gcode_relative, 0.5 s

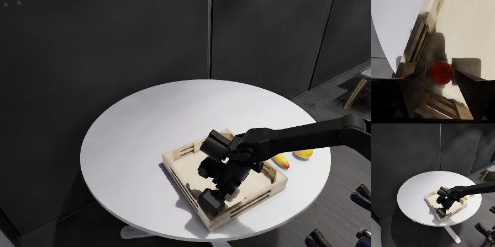R 532 240 27, 28 18 -94, 29 -95 -9, 55. Camera 215 545 600, 68 -46 -57, -58 -81 -4

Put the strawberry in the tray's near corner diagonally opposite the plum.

G91 G1 X-7.1 Y-6.8 Z46.5 A0.0 B0.0 C0.0 S55.5
